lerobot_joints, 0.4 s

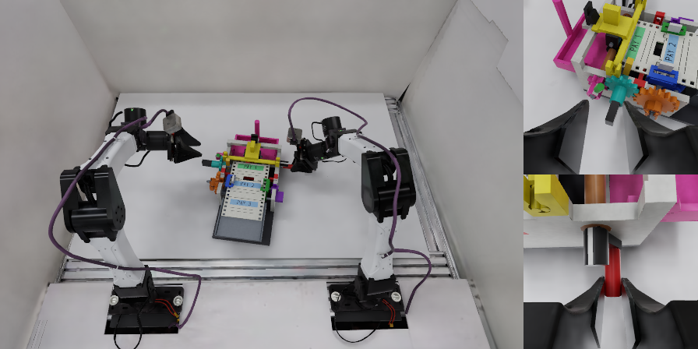R joints 8 118 80 -29 -50 -61, 415 -128 53, 12 80 -59, 99 -16 -1, 15. L joints 2 107 79 -34 74 60, 407 174 173, 19 -95 -24, -98 -19 -1, 37. Camera -170 -14 946, 53 -1 -85, -1 -100 0
{"right_j1.pos": 8.3, "right_j2.pos": 117.7, "right_j3.pos": 79.5, "right_j4.pos": -29.2, "right_j5.pos": -50.5, "right_j6.pos": -60.7, "right_grip.pos": 16, "left_j1.pos": 2.5, "left_j2.pos": 106.5, "left_j3.pos": 79.4, "left_j4.pos": -33.6, "left_j5.pos": 73.7, "left_j6.pos": 60.3, "left_grip.pos": 40}

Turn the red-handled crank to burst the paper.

{"right_j1.pos": 9.2, "right_j2.pos": 111.6, "right_j3.pos": 70.6, "right_j4.pos": -24.8, "right_j5.pos": -50.7, "right_j6.pos": -59.3, "right_grip.pos": 0, "left_j1.pos": 2.5, "left_j2.pos": 106.5, "left_j3.pos": 79.4, "left_j4.pos": -33.6, "left_j5.pos": 73.7, "left_j6.pos": 60.3, "left_grip.pos": 40}
